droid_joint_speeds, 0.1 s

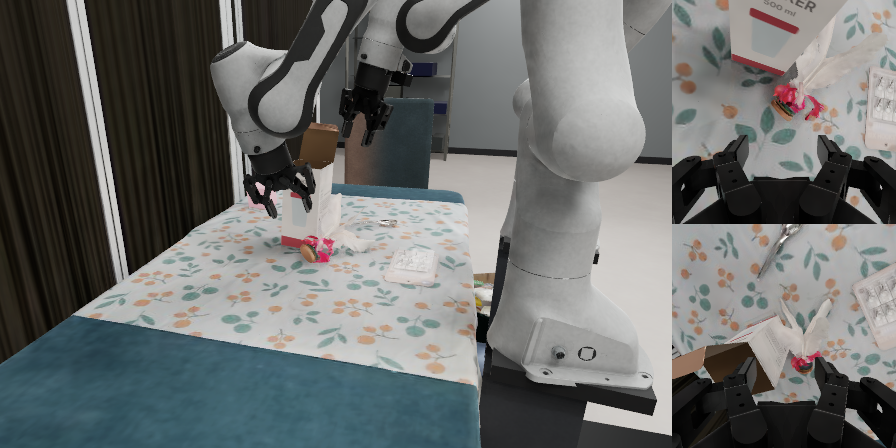R joints -20 -35 47 -153 33 138 71, 402 -70 270, 26 5 -97, -88 41 -21, 54. L joints 9 10 -17 -133 -27 134 43, 481 117 142, -14 -36 -92, -95 -21 22, 65. Camera 70 931 437, 33 -88 -34, -93 -36 0

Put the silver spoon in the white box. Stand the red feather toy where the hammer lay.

[0.20, 0.17, -0.43, -0.34, 0.64, 0.51, -0.60, 0.34, -0.12, -0.09, -0.02, -0.14, 0.40, 0.26, -0.15, 0.24]
